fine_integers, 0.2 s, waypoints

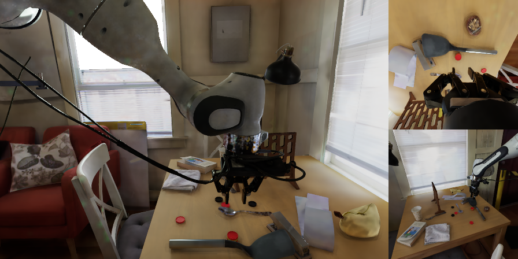R 626 -242 139, 11 13 -99, -70 71 2, 45. Camera 187 -515 458, 70 68 -22, 69 -72 -3
62587,-24225,13892,-11313,27683,1255,4458

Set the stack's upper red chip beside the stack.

62890,-23458,9472,-12036,29044,9,4412
